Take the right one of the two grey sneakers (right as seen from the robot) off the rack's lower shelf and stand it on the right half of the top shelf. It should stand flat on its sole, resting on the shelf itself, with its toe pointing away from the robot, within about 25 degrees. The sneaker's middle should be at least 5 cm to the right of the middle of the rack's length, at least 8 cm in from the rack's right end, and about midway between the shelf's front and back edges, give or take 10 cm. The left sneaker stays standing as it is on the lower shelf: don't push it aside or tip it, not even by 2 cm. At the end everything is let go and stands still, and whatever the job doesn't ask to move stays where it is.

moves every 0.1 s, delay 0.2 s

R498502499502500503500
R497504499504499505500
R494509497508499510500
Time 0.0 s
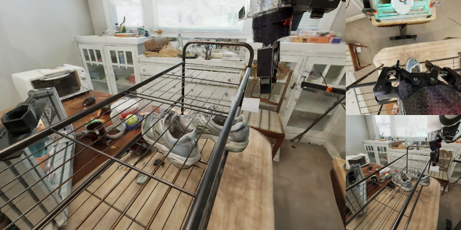C531 R561540344518597485441499419087e647444293

R493512495511498515500
R494513491514498519500
R496512489516497521500
R498512488516497522500
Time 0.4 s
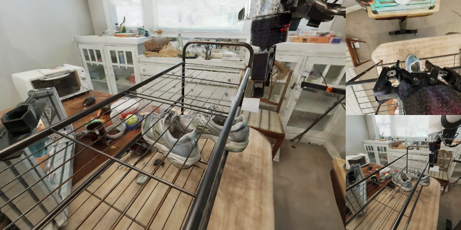C531 R557543345509599491442498419087e649444291

R499512488517498522500
R499512489517498522500
R500511490516498521500
R502507491512499516500
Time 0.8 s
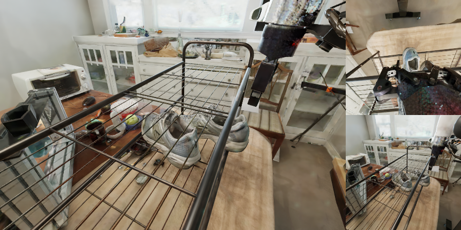C531 R552548344488599506445498417087e659444285

R503505492511499514500
R501503494510499513500
R499503494510499513500
R500503494508500511500
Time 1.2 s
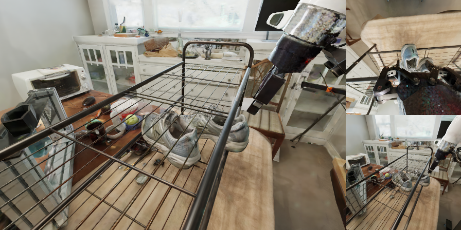C531 R551552342471594517446499416087e665445280

R499503493508500511500
R499503494508499511500
R500502495507499509500
R503500497505500506500
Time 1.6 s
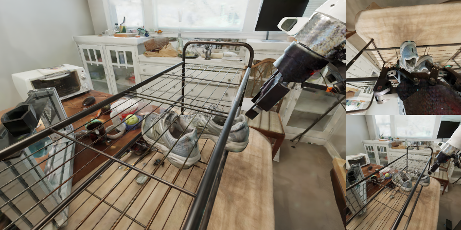C531 R549553341461589523448499415087e667446279

R503498498503501504500
R503496500502501502500
R503495500
R503495500
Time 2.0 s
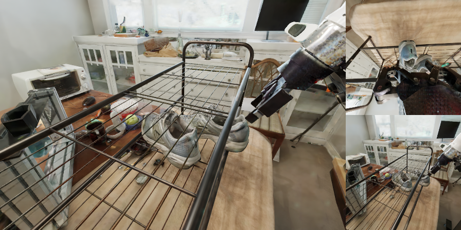C531 R549555340456586526448499414087e667446279

R503496500
R503498500
R503499501
hold
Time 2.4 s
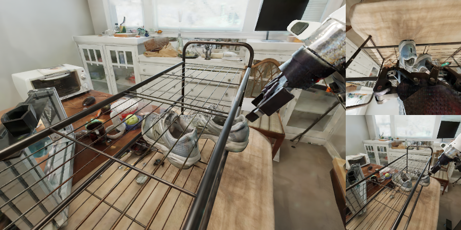C531 R549554340455585527448500415087e667446278

hold
hold
hold
hold
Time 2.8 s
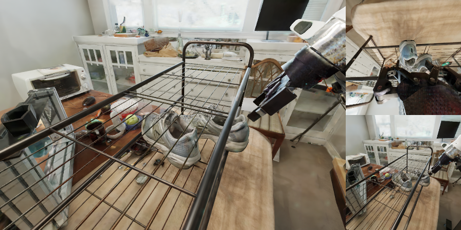C531 R550554340455585527448500415087e668446277

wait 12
R496508502501500501500
R493514503502501503500
R489525506502502504500
R487535509502502504500
R486538510502502503500
R484538511501502503500
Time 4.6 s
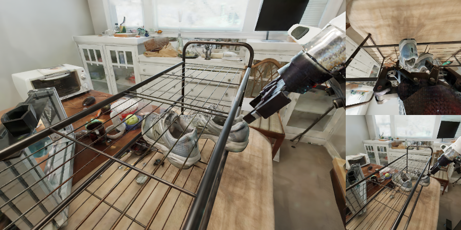C531 R547556341453583530447501415087e662445278

R487526508
R487519507
R486512508
R486510508500501502500
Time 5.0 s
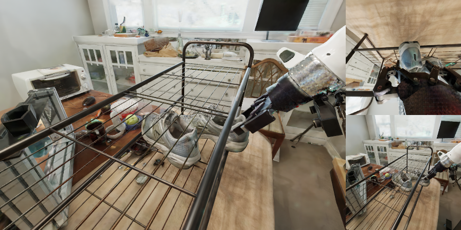C531 R545566343451581532447501415087e647444282

R487510509
R491508508
R495504507
R498501506
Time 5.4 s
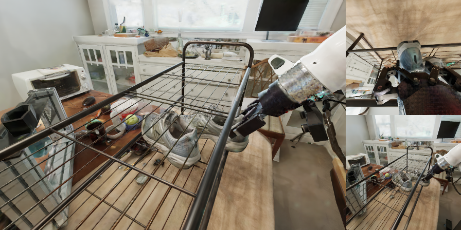C531 R541570345450581532446500416087e639444286

R499499506
R500499505502500500460
R501498505502500500460
R501499504501500500460
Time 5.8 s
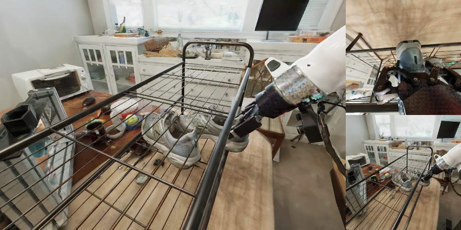C531 R540571345450580531446499416086e637445288

R500500501501499500460
R500500500500499500460
R501501500500499500460
R501501500500500500460
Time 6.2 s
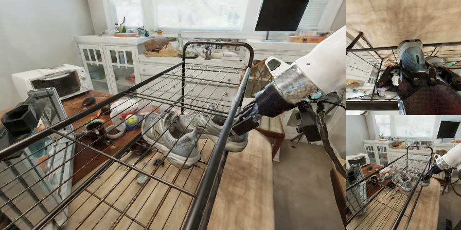C531 R540571346449580533446500416071e636445288

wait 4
R504497498
R507494496
R510490494
R512487492
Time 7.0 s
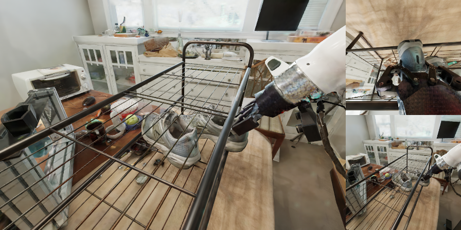C531 R540571346449580532446500416070e637445288

R510487493
R509488494
R507488495
R506489496
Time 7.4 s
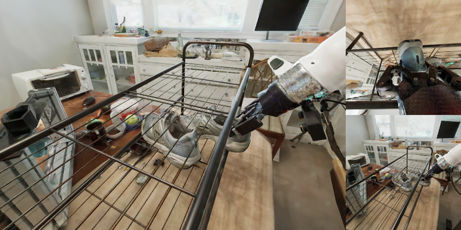C531 R541570345449580531447499415070e639444289

R506490497
R506491497
R505491498
R504492499
